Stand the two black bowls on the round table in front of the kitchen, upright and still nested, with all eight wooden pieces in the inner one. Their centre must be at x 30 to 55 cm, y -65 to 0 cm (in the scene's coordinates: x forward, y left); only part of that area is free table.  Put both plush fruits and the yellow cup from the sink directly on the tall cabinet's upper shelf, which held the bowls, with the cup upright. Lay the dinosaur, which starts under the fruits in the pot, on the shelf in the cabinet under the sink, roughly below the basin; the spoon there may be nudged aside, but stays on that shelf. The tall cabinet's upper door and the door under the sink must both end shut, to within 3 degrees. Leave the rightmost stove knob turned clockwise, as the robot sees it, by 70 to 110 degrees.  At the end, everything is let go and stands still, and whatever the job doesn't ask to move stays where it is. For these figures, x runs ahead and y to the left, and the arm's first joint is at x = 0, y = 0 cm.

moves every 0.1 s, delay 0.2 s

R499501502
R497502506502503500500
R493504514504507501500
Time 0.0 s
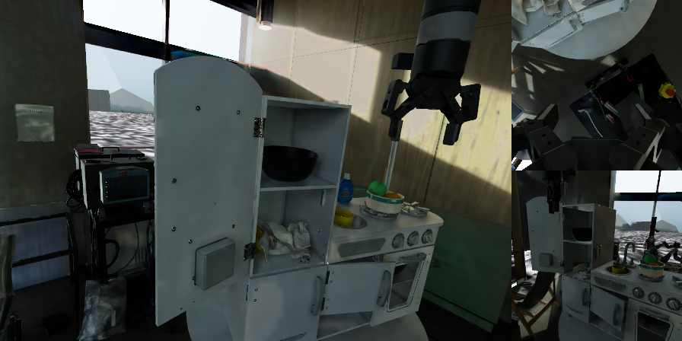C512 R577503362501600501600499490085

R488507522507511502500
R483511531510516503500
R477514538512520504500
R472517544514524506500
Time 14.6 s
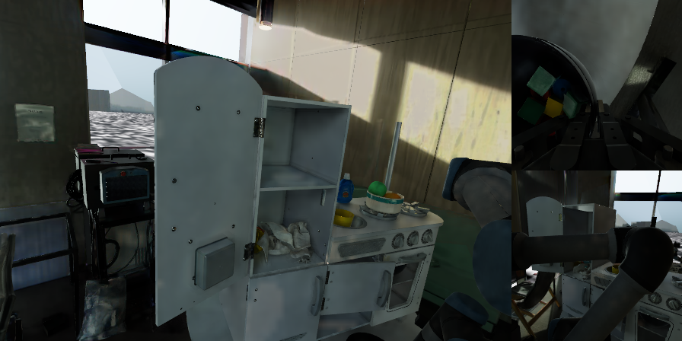C512 R620669388478596516577528442005

R502502502
R502500502
R501500502
hold
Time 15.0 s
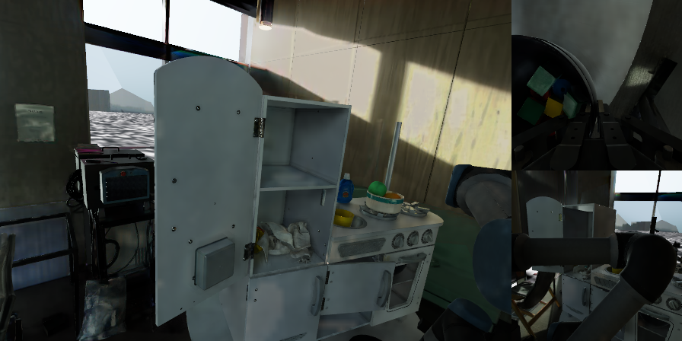C512 R620671388477596517576528441005

hold
hold
R500505500
R500511500
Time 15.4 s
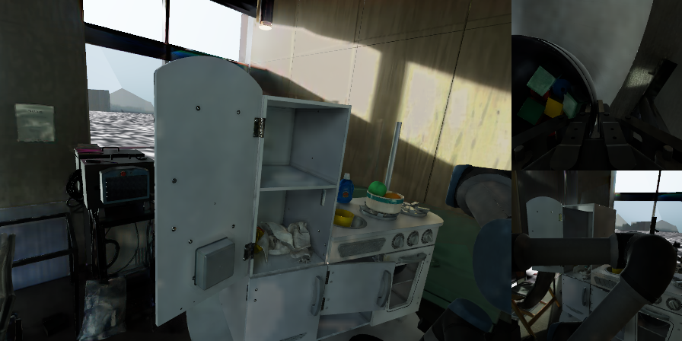C512 R621671388478596518576528442005

R499517500
R499517499
R499516499
R499511499499500500514
R499507499499500500509
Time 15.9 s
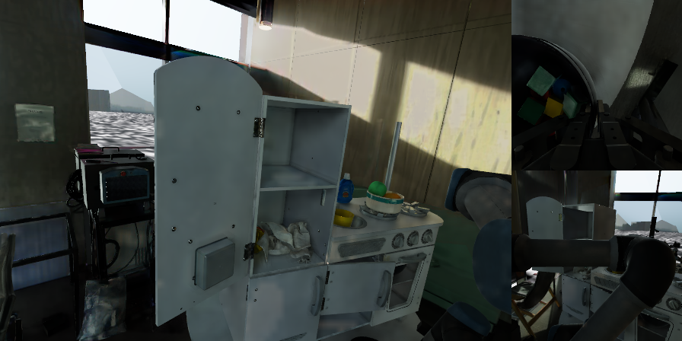C512 R621674388478596518576528442005

R499504499499500500509
R499503499499500500509
R499502499
R499501499
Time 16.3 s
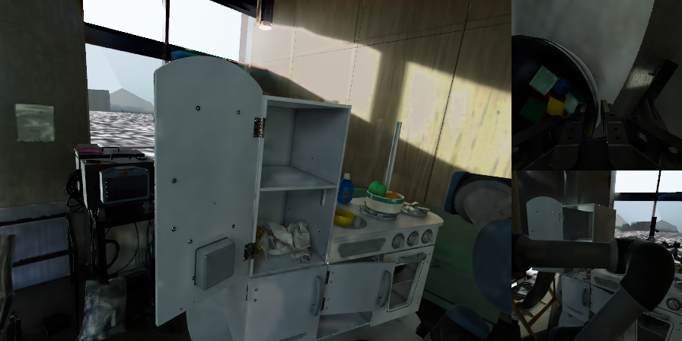C512 R621676389478596518576528442015

hold
hold
hold
hold
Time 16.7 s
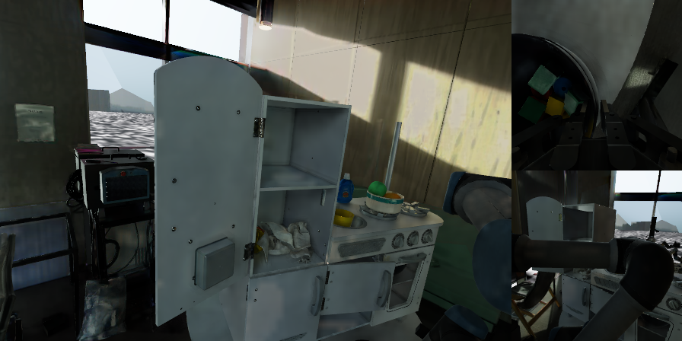C512 R621676388478596517576528441014

hold
R501500500501500500516
R501500500501500500516
R501500500501500500516
R500500500500500500515
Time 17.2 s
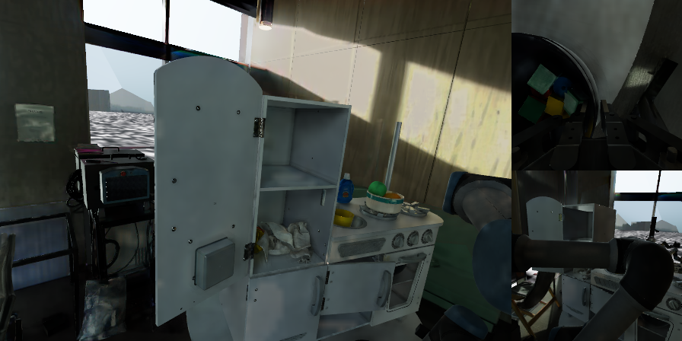C512 R621676388478596517576528441015

hold
hold
hold
hold
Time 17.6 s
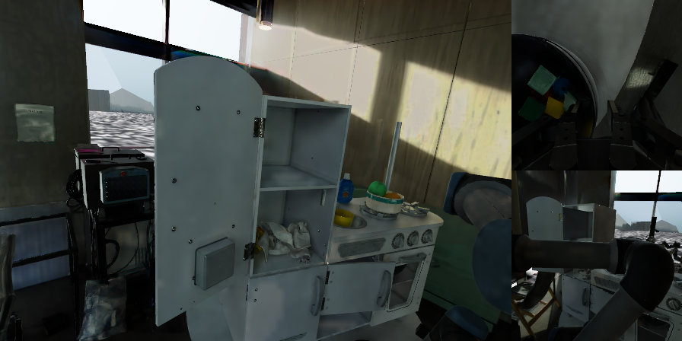C512 R620676388478596517576528441030

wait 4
R502493500
R504487499
R505483498
R506479497501500500508
R506477497501500500508
R507477497501500500508
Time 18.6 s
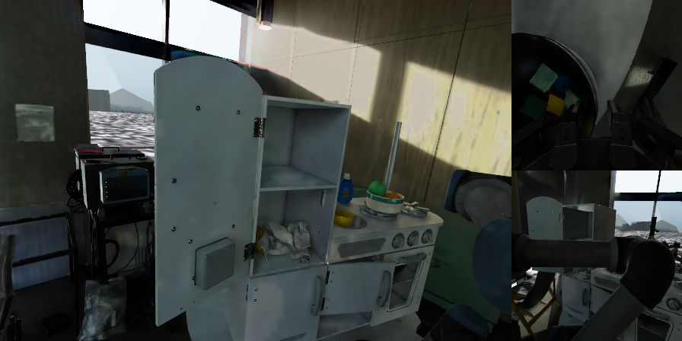C512 R621674387478596517576528441030

R507476497501500500508
R507476497
R507476497
R505481498
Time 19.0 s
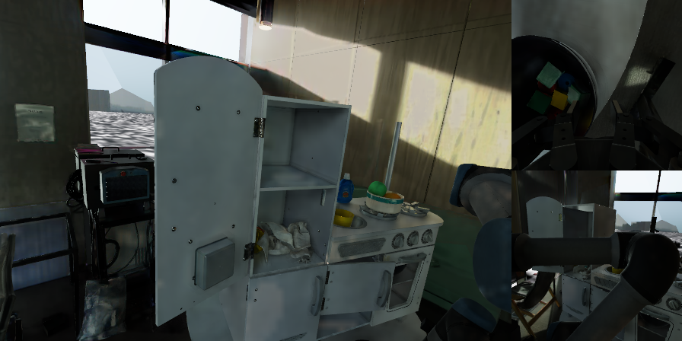C512 R622668386478596517576528441038

R504487499
R503492500
R502495501
R502497501
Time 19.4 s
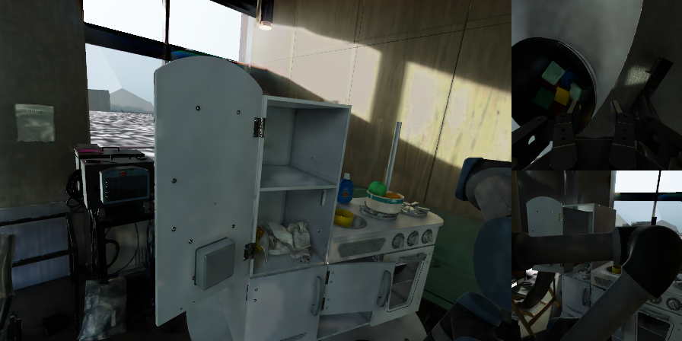C512 R623664386478596517576528441038

R501498501
R501499501
hold
hold
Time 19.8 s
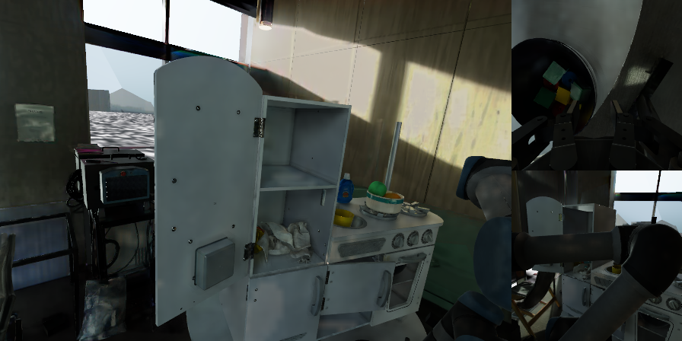C512 R623664386478596517576528441038

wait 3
R501496503500498499500
R504485513502493497500
R507468528505486494500
R509448544508477490500
R508426557511469486500
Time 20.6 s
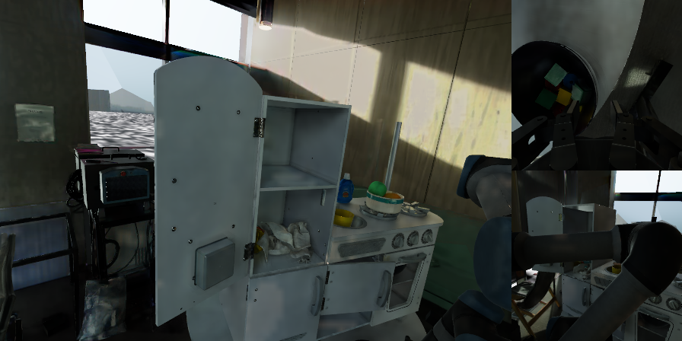C512 R624661388478596518578528444038

R503406565513462483500
R496391566514458480500
R493411550511467484500
R487406545511466484500
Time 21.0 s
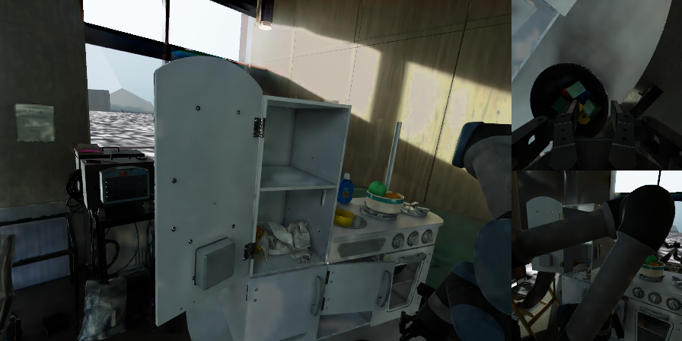C512 R626643402484596523592522469038

R481406538511467484500
R477405533511467484500
R476411527510470485500
R479429519508476488500
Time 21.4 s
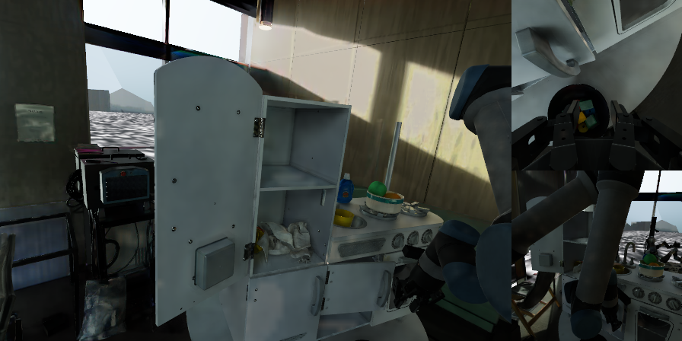C512 R623621413490595529599511498038

R485452511505484492500
R490472505503490495500
R495486502501495498500
R497494500
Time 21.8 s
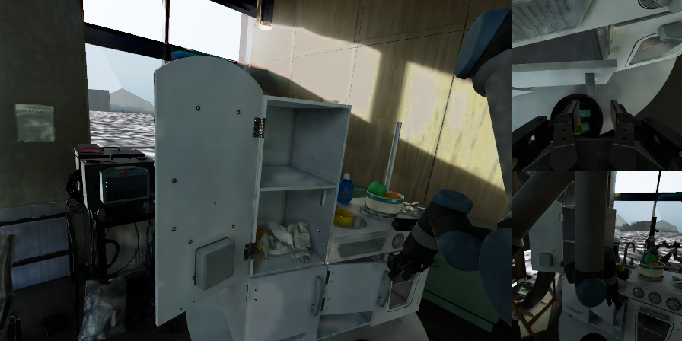C512 R619605418493594533598501517038

R498498499
hold
hold
hold
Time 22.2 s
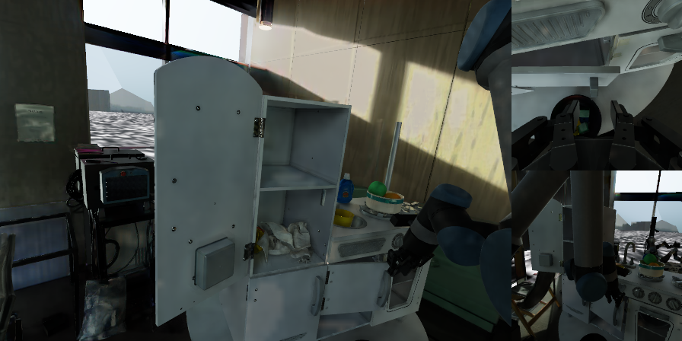C512 R618603418493594534598500519038

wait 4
R500505504
R499510507
R499515510
R499514509
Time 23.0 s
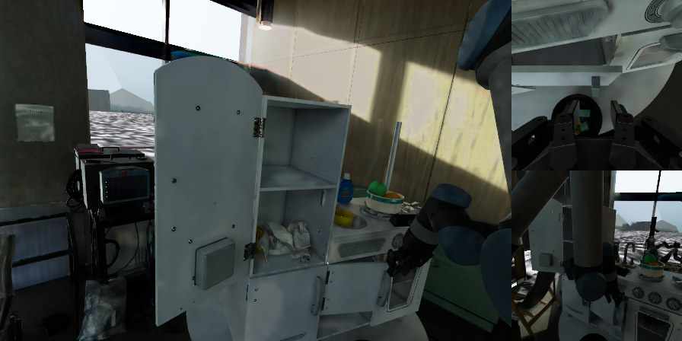C512 R618603418493594533598500520038

R499516510
R499518511
R499519511
R498520512
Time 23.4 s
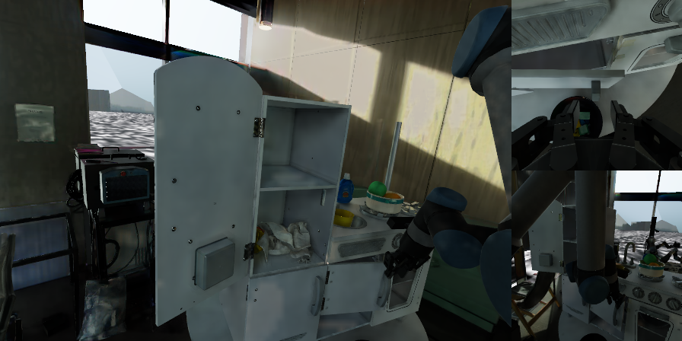C512 R617607420493594533598500520038

R498521513
R498518511
R499513509501500500484
R500509506501500500484
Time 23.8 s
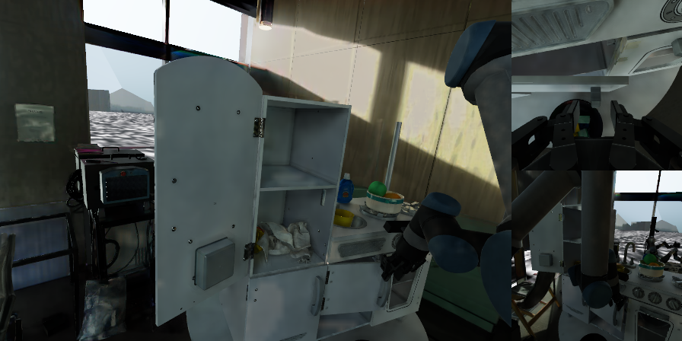C512 R617611422493594533598500520038

R500505504501500500484
R500504502
R500502501
R500502501
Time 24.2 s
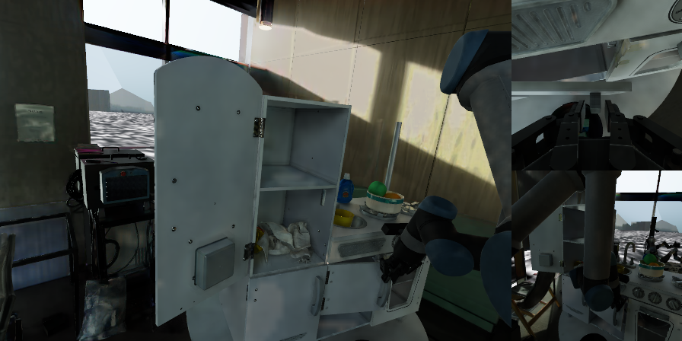C512 R617613424493594534598500520022

hold
hold
hold
hold
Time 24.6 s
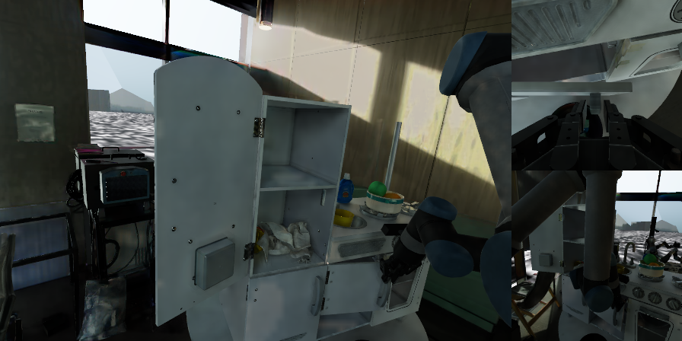C512 R617613424493594534598500520022

hold
hold
R500499500499500500489
R500499500499500500489
R500499500499500500478
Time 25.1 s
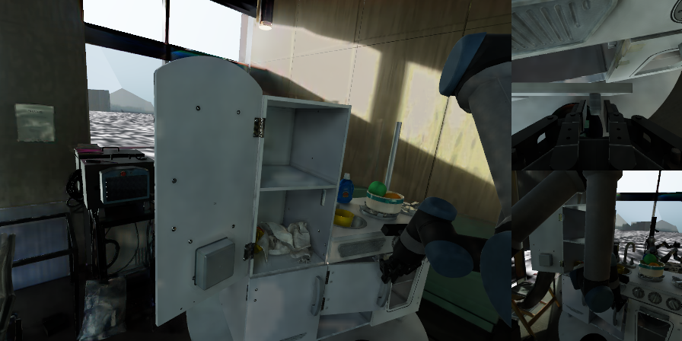C512 R617614424493594534598500520022

R500499500500500499479
R501499494500503499488
R501499489500507499488
R501499488500507500488
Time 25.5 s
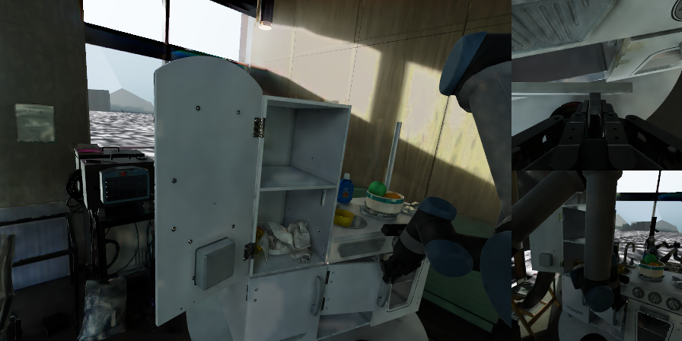C512 R617614424493594533598500519012

R500499484499509500490
R500499482499511500490
R500499479499512500490
R499499477499513500490
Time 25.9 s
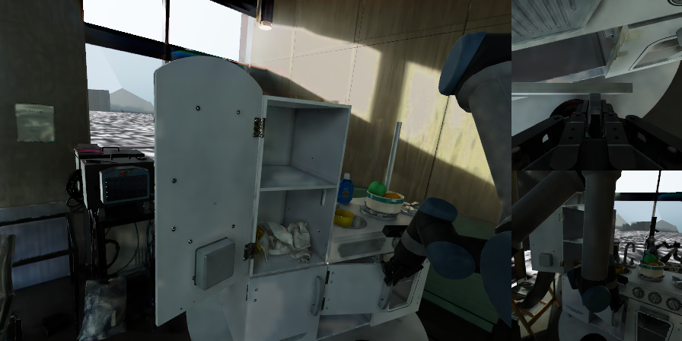C512 R617614420496594533599500513013

R499499480499511500490
R498499480499511500490
R498499480499512500490
R497499478498513500490
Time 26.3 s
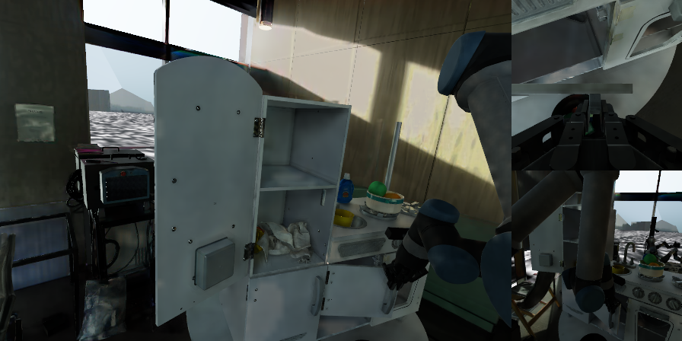C512 R617614415499595532600500503013

R497499477498513500490
R497499480499511500490
R496499480499511500490
R495499480499512500490
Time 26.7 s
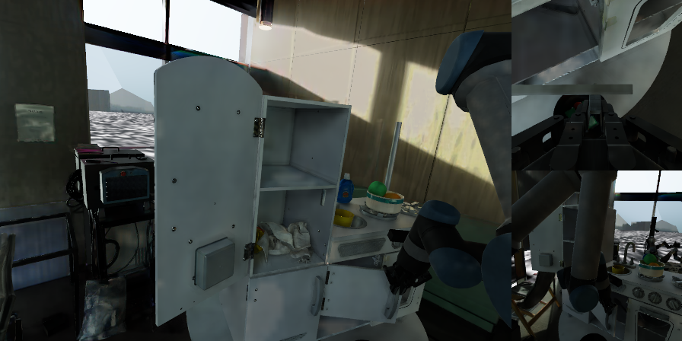C512 R616614410502595530600500493013

R494499479498513500490
R494499477498513500490
R495499481499511500490
R494499480499511500490
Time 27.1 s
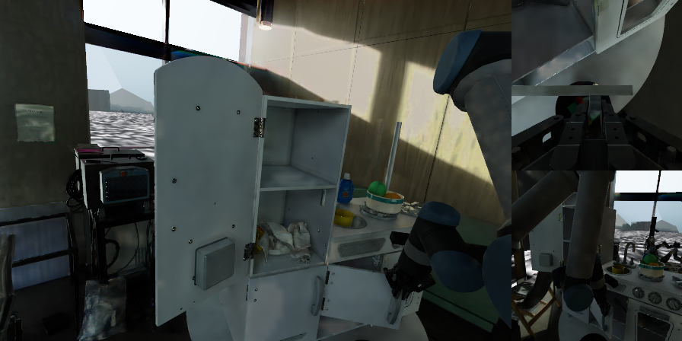C512 R615614406505596528598500483013

R493499480499512500490
R492499479499513500490
R491499478499513500490
R492499482499511500490
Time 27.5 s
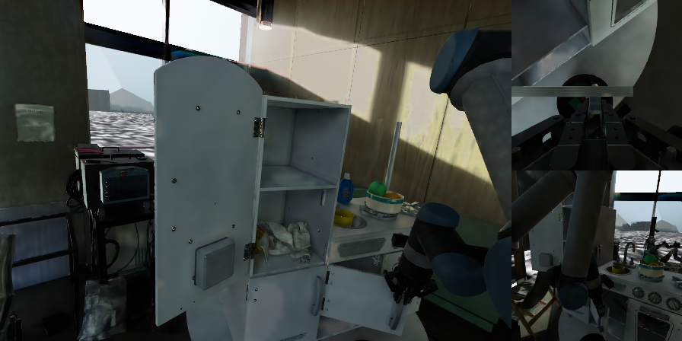C512 R614614401507596526596500473013

R491499482499511500490
R490499482499512500490
R489499480498512501490
R488499479498513501490
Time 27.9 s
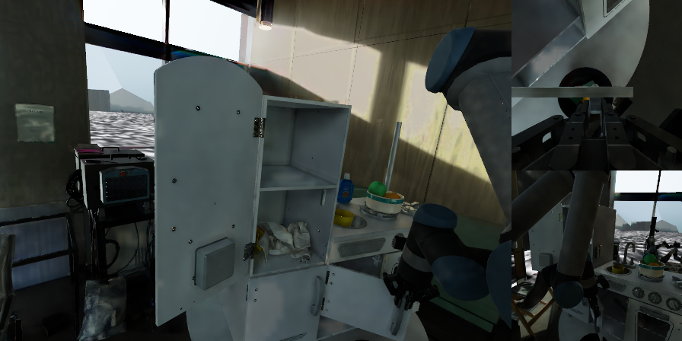C512 R612614396510597524593500464013

R490499482499511501490
R489499482499511501490
R488499483499512501490
R487499482499512501490
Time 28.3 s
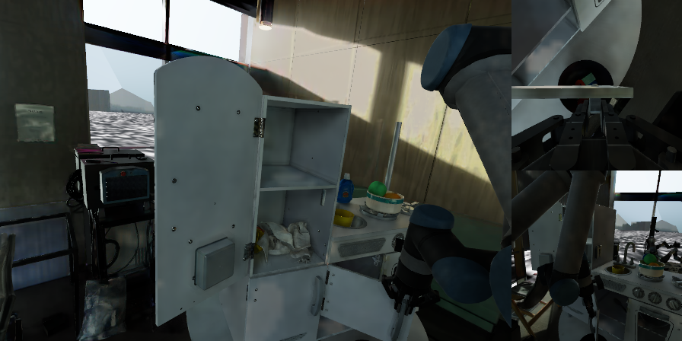C512 R609614392511597521589500455013

R485499481498513501490
R487499484498511501490
R486499484499511501490
R486499484499512501490
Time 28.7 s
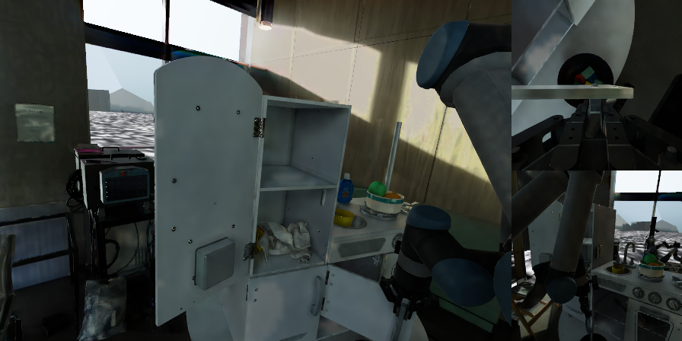C512 R606614387512597519584500446013

R484499483499512501490
R483499483499513501490
R486499486500511500490
R485499486500511500490
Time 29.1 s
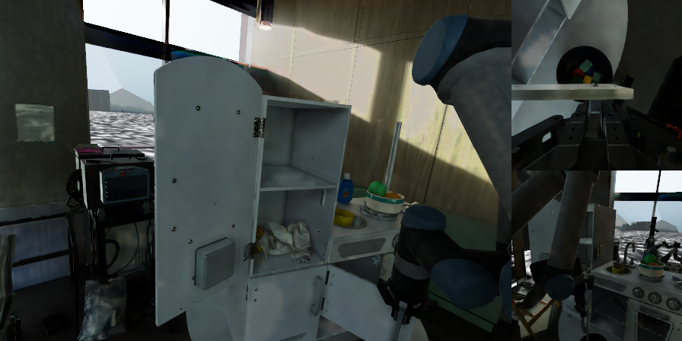C512 R603614384513598516578500438013

R484499486500512500490
R483499486500513500490
R481499485500513500490
R484499488500511500490
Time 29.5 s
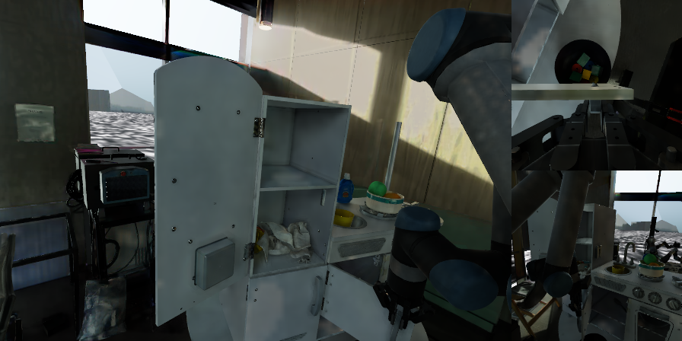C512 R599614380515598515572499430013

R483499488501511500490
R483499489501512500490
R482499489501512500490
R481499489500513500490
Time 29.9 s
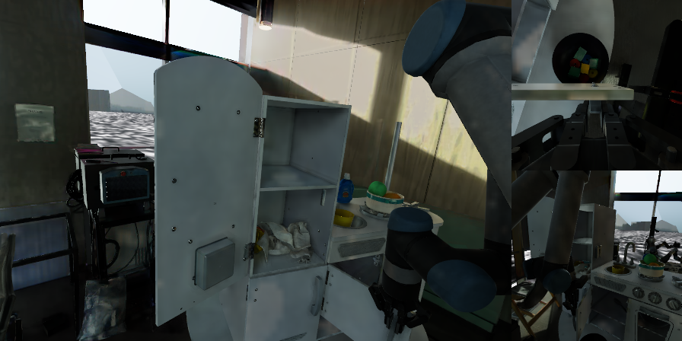C512 R595614377516598513564500424013

R484498491500511500490
R483499491500512500490
R482499492500512500490
R481499492501513499490
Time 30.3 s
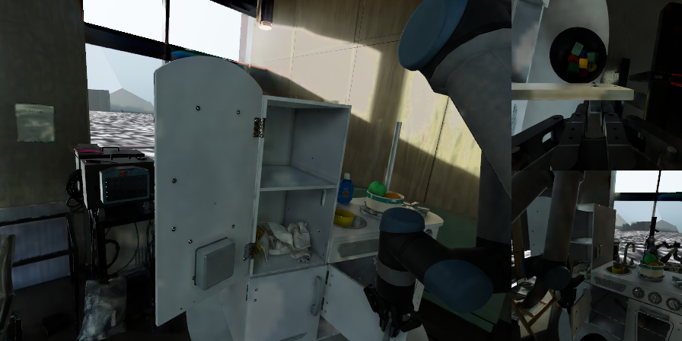C512 R590614374517598511556500417013

R479499491501513499490
R483499493501511499490
R482499494501511499490
R482498494501512500490
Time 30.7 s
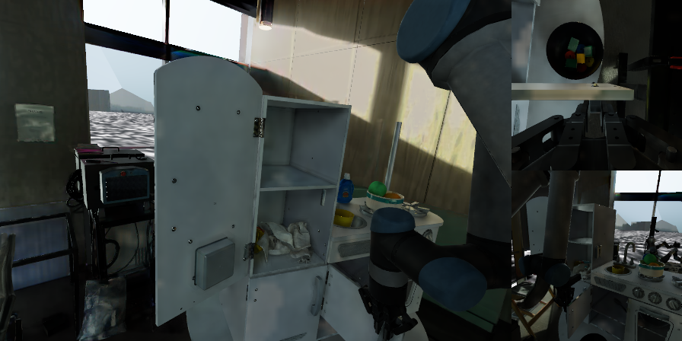C512 R585614372518598509548500412013

R485498495500510500490
R490498497500507500514
R494498499500504500507
R497498500501502500527
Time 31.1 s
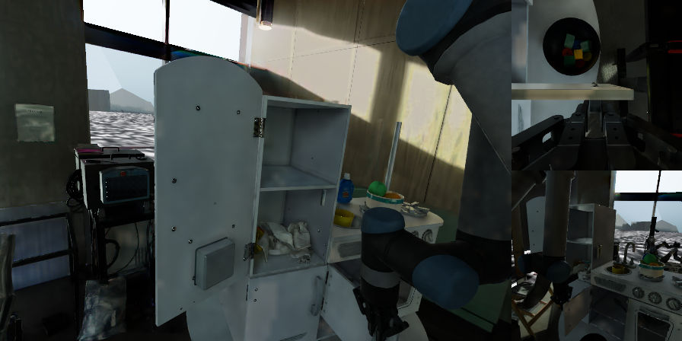C512 R581614371519598508540500408013

R499499500501501500527
R498493499501501500535
R496488498500500500534
R494483497500500500521
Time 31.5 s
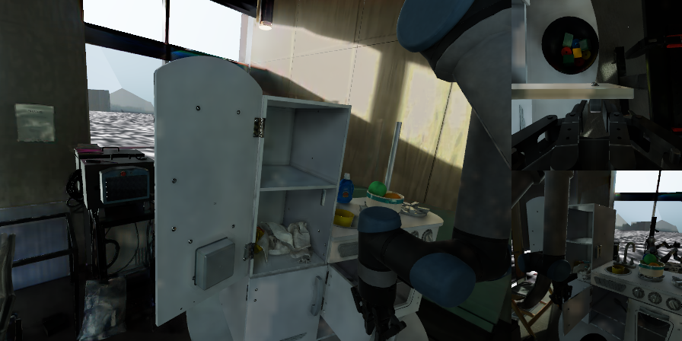C512 R581614370519598508538500408034

R494484497500500500515
R493483496500500500524
R493482495500500500522
R492481495500500499522
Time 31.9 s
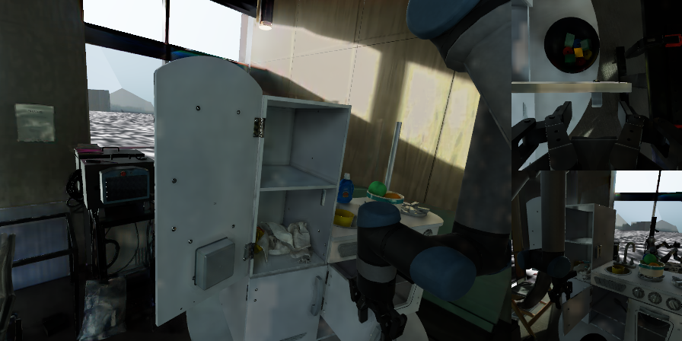C512 R579610370519598508538500407055

R492479495500500499522
R491478495500500499508
R491478495
R492479496
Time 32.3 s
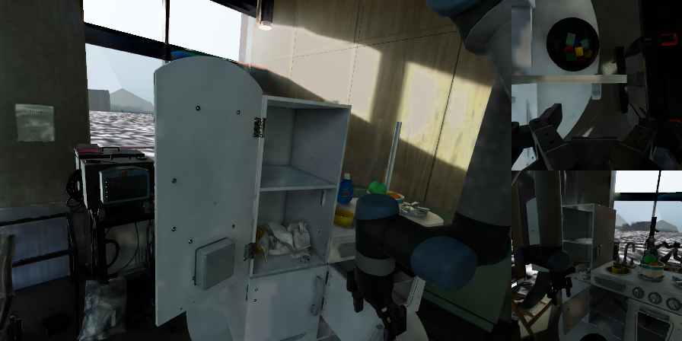C512 R577605369520598508538500407077

R494485497
R496490498
R498494499
R499497500
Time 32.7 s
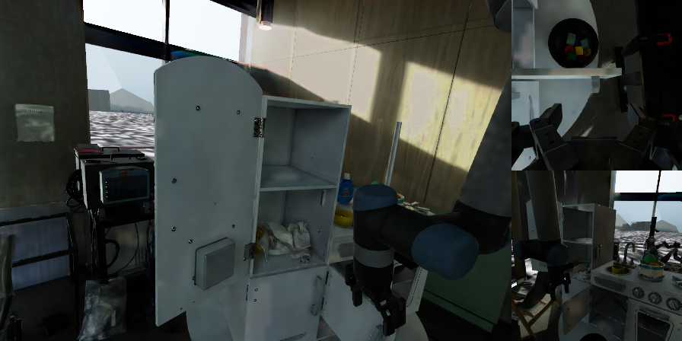C512 R575601368520598508538500407077

hold
hold
hold
hold
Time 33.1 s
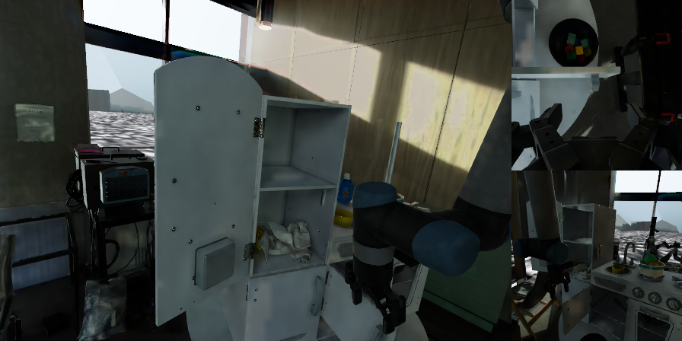C512 R575600368520598508538500407077

hold
R500500502500499501500
R500498506499498502500
R500495513499496503500
R500490522499493505500
R501485532499489507500
R502479542500486509500
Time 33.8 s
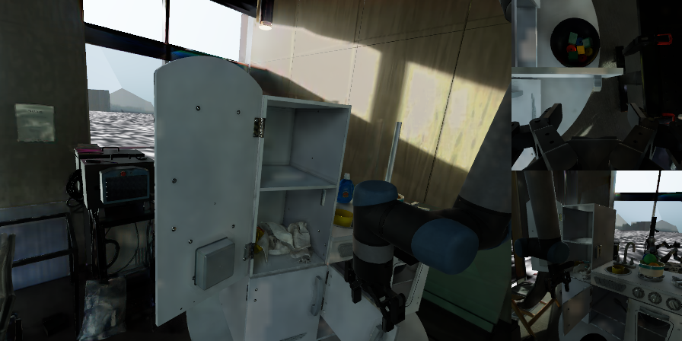C512 R575599370518598508540500408077

R505473551501483511500
R508467559503480512500
R513461565504478512500
R518455569507476512500
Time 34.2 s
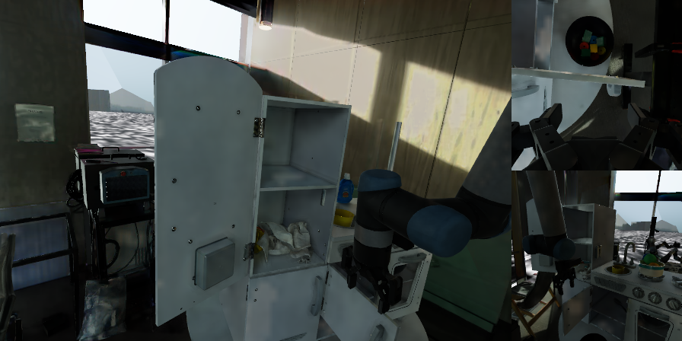C512 R575594380510599510550503414077

R524450572509475512500
R530445573512474511500
R535441572514473509500
R540437570516473507500
